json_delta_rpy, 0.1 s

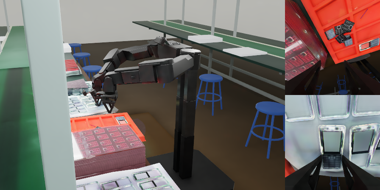R 567 -253 44, 1 0 -100, 1 -100 0, 53. L 610 234 198, 0 0 -100, -45 -89 0, 62. Base. Camera 1005 1657 812, -36 -87 -34, -93 38 0

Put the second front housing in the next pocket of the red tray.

{"right": {"position": {"x": -1.7, "y": 1.8, "z": 0.5}, "rotation": {"roll": 0.1, "pitch": 0.4, "yaw": 0.0}, "grip": 0.47}, "left": {"grip": 0.63}}
